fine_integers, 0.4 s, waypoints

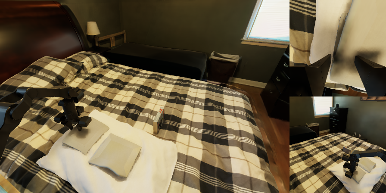R 424 133 97, -4 -1 -100, 30 -95 -1, 46. Camera 101 -466 697, 74 38 -55, 47 -89 1
42409,13300,9675,31043,4779,-573,4634

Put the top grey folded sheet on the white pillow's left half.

42477,13169,9738,30995,4754,-551,4617
